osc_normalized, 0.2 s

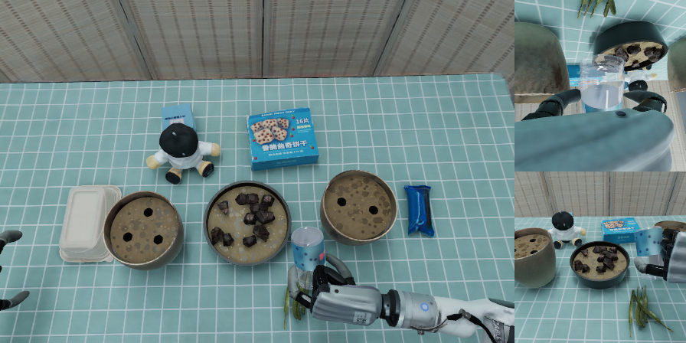R 327 -123 157, 78 29 -56, -28 95 10, 57, tips 0 95 131, -8 146 145, -13 84 77, -31 89 70, -47 89 61. L 334 414 173, 46 -36 -81, 88 4 48, 96, tips -1 70 144, 10 156 152, 17 85 87, 30 82 75, 47 84 65. Camera 220 -23 861, 39 0 -92, -3 -100 -1

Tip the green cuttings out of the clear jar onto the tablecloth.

[-0.012, -0.067, 0.126, 0.184, 0.178, -0.079, 0.35, 0.000, 0.000, 0.000, 0.000, 0.000, 0.000, 0.000, 0.000, 0.000, 0.000, 0.000, 0.000, 0.000, 0.000, 0.000, 0.000, 0.000, 0.000, 0.000, 0.000, 0.000, -0.98, 0.000, 0.000, 0.000, 0.000, 0.000, 0.000, 0.000, 0.000, 0.000, 0.000, 0.000, 0.000, 0.000, 0.000, 0.000]
